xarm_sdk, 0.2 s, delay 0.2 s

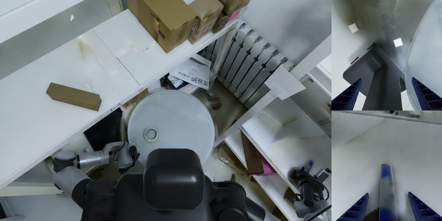R 125 -749 251, 61 -49 -62, -63 -78 0, 66. L 178 213 89, -6 5 -100, 76 -64 -8, 84. Camera 48 -12 1430, 34 1 -94, 0 -100 -1
right.set_servo_cartesian([124.7, -748.6, 251.2, 179.8, -52.0, -38.6])
right.set_gripper_position(540)
left.set_servo_cartesian([177.8, 212.6, 88.7, -175.6, 0.0, 50.0])
left.set_gripper_position(692)

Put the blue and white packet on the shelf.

right.set_servo_cartesian([130.7, -752.9, 241.9, 179.8, -52.0, -38.5])
right.set_gripper_position(531)
left.set_gripper_position(702)
